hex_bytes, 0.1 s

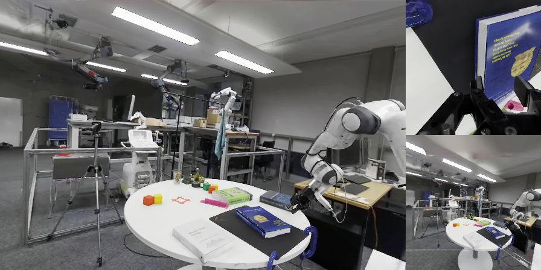R 537 456 1100, -62 78 9, -75 -56 -35, 45. Camera 563, 1 7 100, 100 -8 0

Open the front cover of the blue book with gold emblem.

7FD80380280080080079B
